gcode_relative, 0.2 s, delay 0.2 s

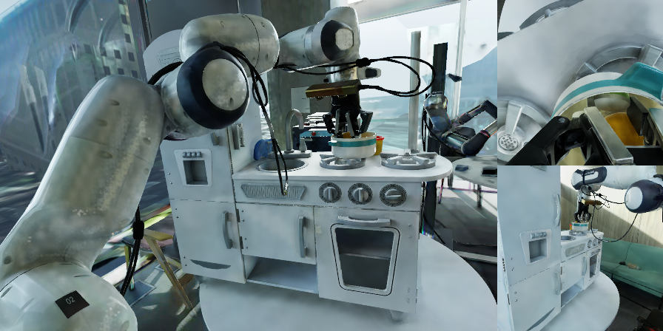R 714 -127 64, 4 -2 -100, 20 98 -1, 37. Camera -65 -359 220, 77 59 -24, 58 -81 -10

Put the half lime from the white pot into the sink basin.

G91 G1 X-2.2 Y1.1 Z26.9 A-0.2 B-3.1 C-0.3 S3.1
